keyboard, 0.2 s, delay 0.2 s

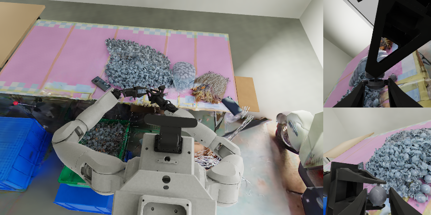R -58 1065 807, -64 6 77, 71 43 56, 31. L -79 1082 820, 98 6 18, 8 71 -70, 31. Camera 1214, 2 84 54, 100 -2 0

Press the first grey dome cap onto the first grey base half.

R> a1 r1 w2 x31 L> x31
